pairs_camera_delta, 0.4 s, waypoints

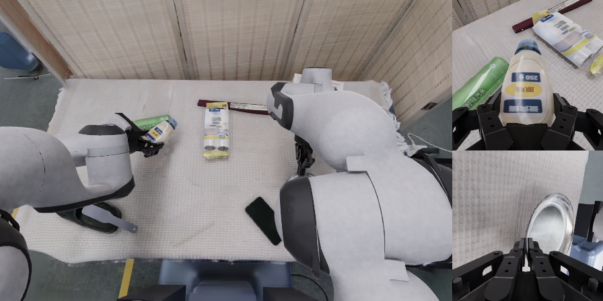R 254 67 819, 0 89 45, 4 45 -89, 4. L -253 -41 844, 43 -14 89, 75 61 -27, 64. Camera 861, -2 -40 -92

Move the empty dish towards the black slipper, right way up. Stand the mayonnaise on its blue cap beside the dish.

R: position x=+5 y=-5 z=-18 rotation rx=-1.6 ry=+2.1 rz=-0.4 grip=-4 | L: position x=+2 y=+7 z=-7 rotation rx=-1.2 ry=-0.1 rz=+0.1 grip=-39
